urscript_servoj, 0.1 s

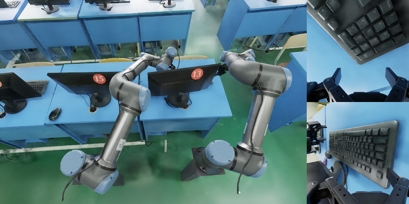R joints -111 -147 -65 -84 137 -39, 675 -543 75, -2 79 -61, 10 -61 -79, 88. L joints -119 -159 -41 -70 110 90, 738 -108 40, 17 30 -94, -86 51 0, 88. Camera -163 -34 1091, 51 -2 -86, -6 -100 -2
servoj([-1.9374, -2.5736, -1.1282, -1.4615, 2.3972, -0.6879]) # right
rq_move(0) # right
servoj([-2.0803, -2.7720, -0.7070, -1.2249, 1.9244, 1.5770]) # left
rq_move(0) # left

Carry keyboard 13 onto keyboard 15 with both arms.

servoj([-1.9377, -2.6008, -1.1398, -1.4233, 2.3970, -0.6882]) # right
servoj([-2.0830, -2.7967, -0.7177, -1.1898, 1.9244, 1.5731]) # left
